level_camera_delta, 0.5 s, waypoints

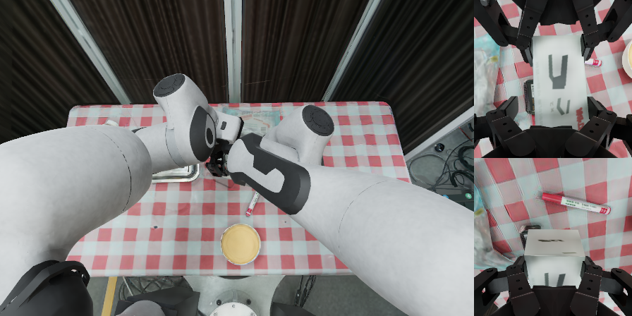R 35 748 281, -33 94 7, -22 0 -98, 57. L -27 742 305, 33 94 -9, -26 0 -96, 85. Camera 884, -1 92 38, 100 1 0

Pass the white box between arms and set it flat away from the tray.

R568498476500500500460 L380473530501473506501
